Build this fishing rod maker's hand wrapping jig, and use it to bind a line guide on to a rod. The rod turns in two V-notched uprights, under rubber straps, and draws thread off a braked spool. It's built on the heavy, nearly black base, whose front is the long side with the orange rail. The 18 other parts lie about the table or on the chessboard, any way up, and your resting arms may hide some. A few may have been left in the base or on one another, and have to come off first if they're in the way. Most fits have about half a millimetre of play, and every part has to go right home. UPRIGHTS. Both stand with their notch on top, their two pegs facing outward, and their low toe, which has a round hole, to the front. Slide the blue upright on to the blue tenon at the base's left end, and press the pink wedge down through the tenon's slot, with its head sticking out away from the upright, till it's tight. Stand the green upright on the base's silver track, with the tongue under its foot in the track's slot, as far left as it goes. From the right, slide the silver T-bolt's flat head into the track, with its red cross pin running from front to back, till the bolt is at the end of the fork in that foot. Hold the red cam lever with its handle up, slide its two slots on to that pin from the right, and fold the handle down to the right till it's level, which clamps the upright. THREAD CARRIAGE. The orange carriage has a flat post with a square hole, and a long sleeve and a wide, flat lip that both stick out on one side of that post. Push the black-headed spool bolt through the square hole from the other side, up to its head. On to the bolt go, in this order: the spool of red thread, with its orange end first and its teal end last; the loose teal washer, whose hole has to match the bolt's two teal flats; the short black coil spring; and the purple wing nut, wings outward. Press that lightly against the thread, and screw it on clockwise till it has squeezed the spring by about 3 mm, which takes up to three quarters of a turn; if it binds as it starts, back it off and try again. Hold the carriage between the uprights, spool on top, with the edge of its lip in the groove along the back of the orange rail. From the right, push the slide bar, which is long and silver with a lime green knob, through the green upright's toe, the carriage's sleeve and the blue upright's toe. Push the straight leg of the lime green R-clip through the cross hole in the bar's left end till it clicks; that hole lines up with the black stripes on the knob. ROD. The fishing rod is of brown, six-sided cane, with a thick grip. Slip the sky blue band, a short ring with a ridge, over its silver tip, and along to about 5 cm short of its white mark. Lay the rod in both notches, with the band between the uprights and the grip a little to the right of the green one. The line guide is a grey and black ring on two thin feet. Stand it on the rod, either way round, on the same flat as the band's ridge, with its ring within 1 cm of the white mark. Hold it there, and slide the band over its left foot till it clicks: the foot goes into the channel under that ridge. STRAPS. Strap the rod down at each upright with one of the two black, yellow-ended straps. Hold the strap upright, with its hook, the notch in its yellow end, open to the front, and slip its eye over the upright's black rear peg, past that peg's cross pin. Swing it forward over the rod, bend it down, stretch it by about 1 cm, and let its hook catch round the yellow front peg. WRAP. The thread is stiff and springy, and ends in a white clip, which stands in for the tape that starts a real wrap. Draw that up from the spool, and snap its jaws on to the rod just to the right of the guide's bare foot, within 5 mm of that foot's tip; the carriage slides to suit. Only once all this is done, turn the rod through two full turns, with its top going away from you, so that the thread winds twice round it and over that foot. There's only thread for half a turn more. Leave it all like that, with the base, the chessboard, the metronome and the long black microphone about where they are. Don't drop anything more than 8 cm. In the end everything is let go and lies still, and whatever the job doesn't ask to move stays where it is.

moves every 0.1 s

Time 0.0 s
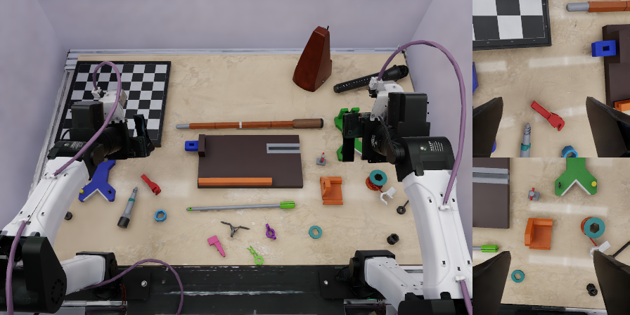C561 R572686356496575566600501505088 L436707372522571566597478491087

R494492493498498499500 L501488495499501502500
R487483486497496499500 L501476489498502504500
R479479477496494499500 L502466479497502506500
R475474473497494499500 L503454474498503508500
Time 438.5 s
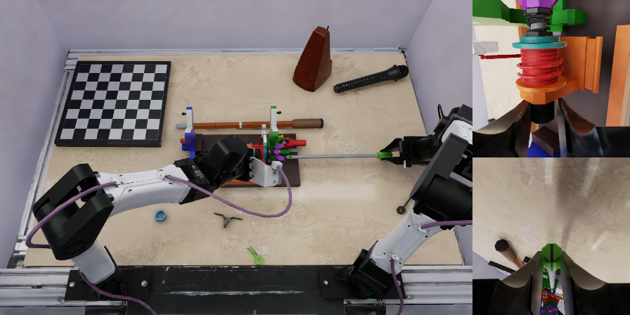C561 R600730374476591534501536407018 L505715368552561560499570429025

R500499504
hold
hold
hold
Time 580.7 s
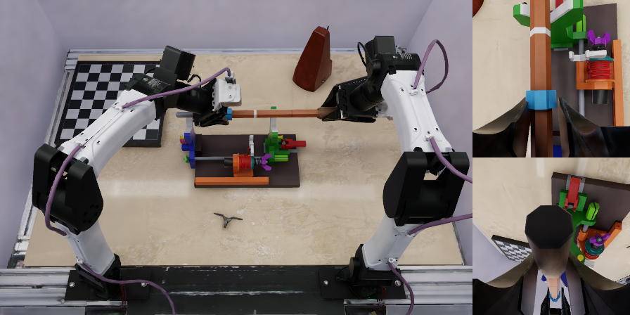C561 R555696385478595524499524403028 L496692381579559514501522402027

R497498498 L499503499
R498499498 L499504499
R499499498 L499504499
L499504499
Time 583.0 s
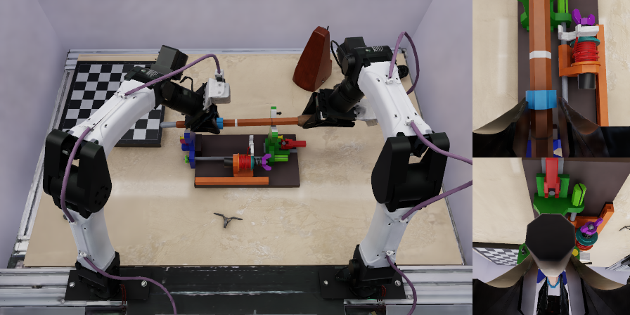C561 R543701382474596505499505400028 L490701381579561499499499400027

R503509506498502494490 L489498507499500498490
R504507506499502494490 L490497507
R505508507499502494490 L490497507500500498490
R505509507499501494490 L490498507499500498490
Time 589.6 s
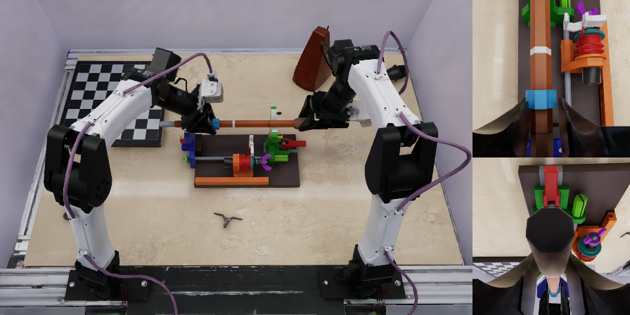C561 R542707384478598499498499400028 L488704382582557497499497400027

R504502500498500497490 L497502502496503504490
R504502499498500497490 L498502501499501505490
R504502500498500497490 L498502499504498505490
R504501500498500497490 L497503499501498502490
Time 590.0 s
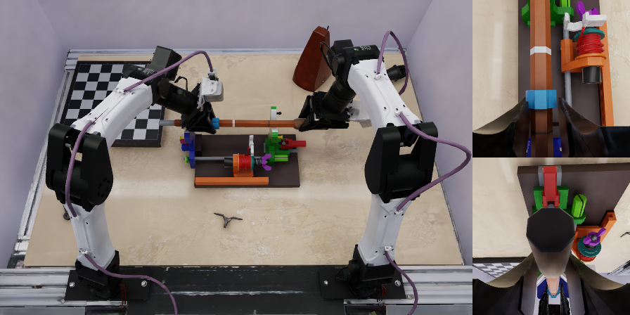C561 R542707384478598499498498400028 L487704383581558497499496400027

R504502500498500497490 L497504499496498500490
R504502500 L501503501499502499490
R503502500 L507503500505506500490
R503502500 L507503500503505501490
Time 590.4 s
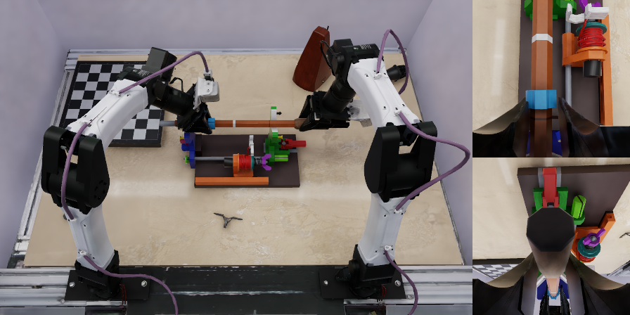C561 R542707384479598498498497400028 L485704383581559499501496400027

R503502500 L507503499500503501490
R502502500 L508503499
R502502500 L508503499
R502502500 L508503499
R502502500 L508503500
R501502500 L508503500
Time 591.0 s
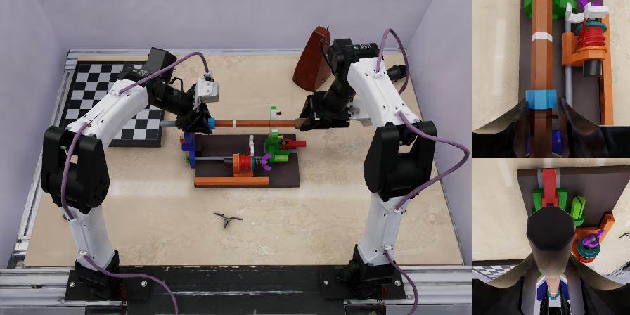C561 R543707384480598497498497400028 L485704383581559499501496400027

R501502500 L507502500
R501502500 L507503500
R501502500 L506502500
R501502500 L505502501
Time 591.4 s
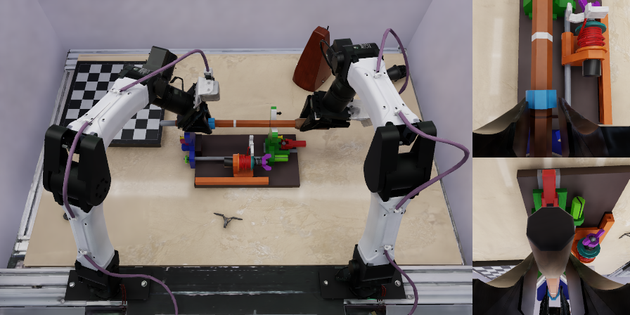C561 R543707383480598497498497400028 L485704383581559498501495400027

R501502500 L505502501
R501502500 L504502501
R501502500 L504501500
R500502500 L503501500
R500502500 L503501500
R500502500 L503501500
R500502501 L502501500
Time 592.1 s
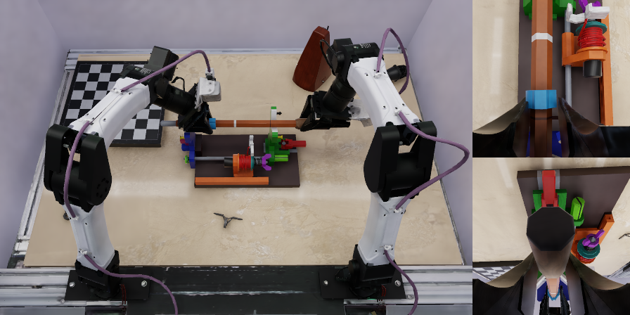C561 R543707383481598497498496400028 L486705383580560497500495400027

R500502501
R500502501
R500502501
R500502500
R500502500
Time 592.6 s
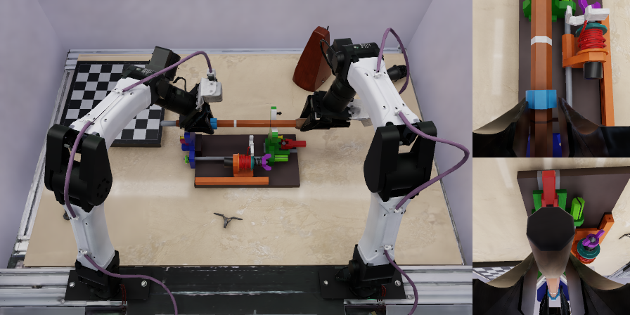C561 R543707383481598497498496400028 L486705383580560497500496400027

R500502501500500500524
R500502501500500500524
R497501500500498502520
R479492492500494510500
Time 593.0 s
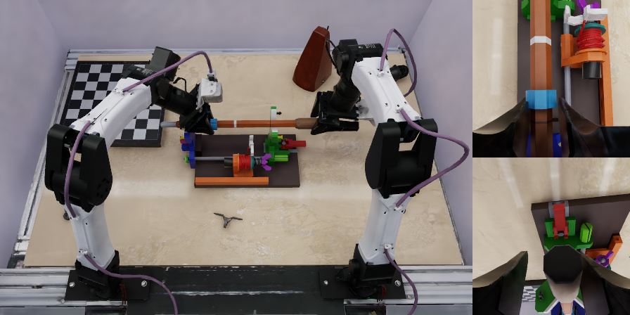C561 R551711386492600498490497401051 L486705383580560497499495400027

R472488490501492512500
R472488491501493512500
R474488491500493512500
R475483491500495512500
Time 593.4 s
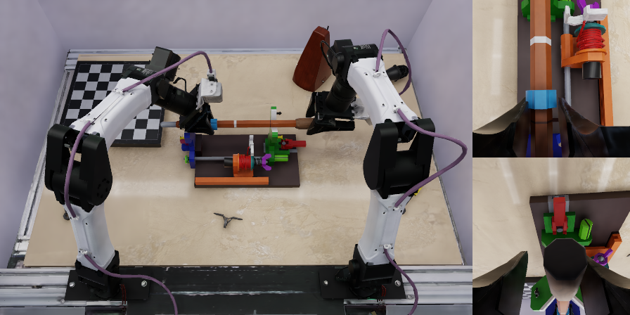C561 R548711386490599499495498400051 L486705383580559497499495400027

R478478493500497510500
R478472494499499508500
R477466496499500507500
R476464498500501507500
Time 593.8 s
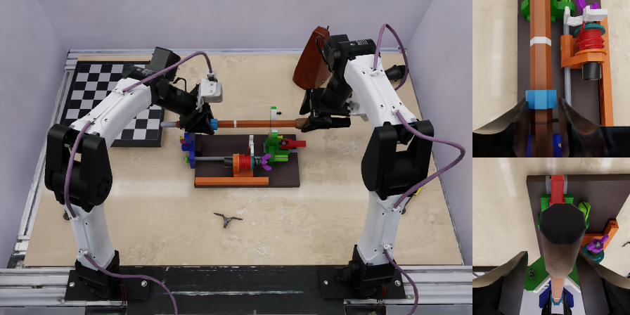C561 R543705386487599501499501400051 L486705383581559497499495400027

R478468497498502506500
R478475484496495506500
R477478475496488506500
R476483469496481506500
